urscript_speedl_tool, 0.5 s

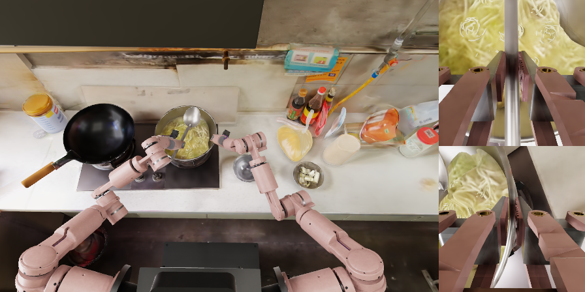R -17 1096 611, -28 80 52, 84 47 -27, 7. L -177 1081 590, 17 86 47, 94 0 -34, 12. Camera 1258, 0 88 47, 100 0 0

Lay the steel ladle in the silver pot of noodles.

speedl(in_tool([0.000, 0.000, 0.000, 0.00, 0.00, 0.00]), a=5) # right
rq_move(255) # right
speedl(in_tool([-0.004, 0.000, 0.010, 0.00, 0.00, 0.00]), a=5) # left
rq_move(255) # left
